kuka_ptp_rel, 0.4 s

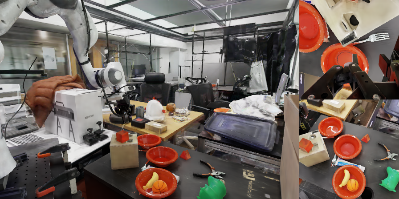R joints 35 38 -10 -115 -11 154 7, 562 235 209, 11 -15 -98, -47 86 -19, 41. Camera 153 -585 525, 56 80 -21, 82 -58 -2

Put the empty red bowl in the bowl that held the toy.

PTP_REL {A1 3.33, A2 10.44, A3 -1.57, A4 13.08, A5 -3.12, A6 -3.10, A7 0.68}
